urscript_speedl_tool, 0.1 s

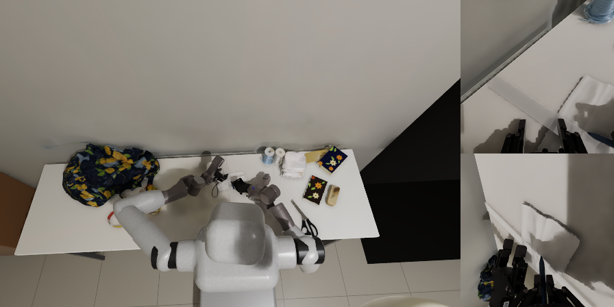R -11 1276 493, -67 59 45, 20 73 -66, 7. L -70 1290 568, 49 68 54, 74 0 -67, 43. Camera 1309, -2 88 47, 100 2 0

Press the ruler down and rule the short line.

speedl(in_tool([-0.018, 0.028, -0.024, 0.00, 0.00, 0.00]), a=5) # right
rq_move(255) # right
speedl(in_tool([0.000, 0.000, 0.000, 0.00, 0.00, 0.00]), a=5) # left
rq_move(94) # left
